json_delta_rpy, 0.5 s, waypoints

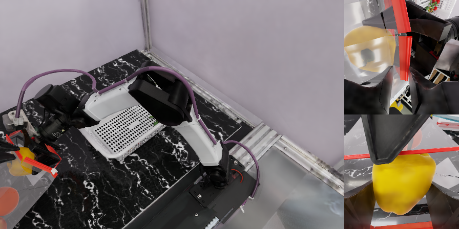R 365 111 133, -1 96 -29, 100 0 -1, 69. L 363 125 206, 5 -74 -67, 6 -67 74, 25. Camera -126 2 698, 48 -42 -77, -66 -75 0

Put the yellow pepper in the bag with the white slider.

{"right": {"position": {"x": 0.3, "y": -0.2, "z": 0.1}, "grip": 1.00}, "left": {"position": {"x": 0.1, "y": 0.3, "z": 0.0}, "rotation": {"roll": 0.0, "pitch": 0.1, "yaw": 0.0}, "grip": 0.00}}
